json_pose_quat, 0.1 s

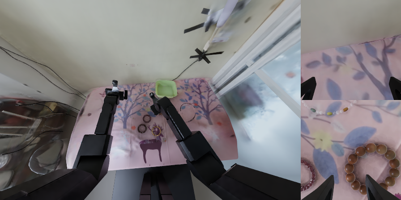R 462 -23 48, 21 12 -97, 53 -85 1, 41. L 602 262 85, 84 7 -54, -2 -99 -15, 99. Base. Camera 218 25 612, 50 0 -87, 0 -100 0
{"right": {"position": [0.462, -0.023, 0.048], "rotation": [0.031, -0.954, -0.275, -0.116], "gripper": 0.041}, "left": {"position": [0.602, 0.262, 0.085], "rotation": [0.064, -0.878, 0.044, -0.473], "gripper": 0.099}, "base": [0.000, 0.000, 0.000]}

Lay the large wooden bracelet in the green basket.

{"right": {"position": [0.463, -0.022, 0.047], "rotation": [0.031, -0.954, -0.275, -0.119]}}
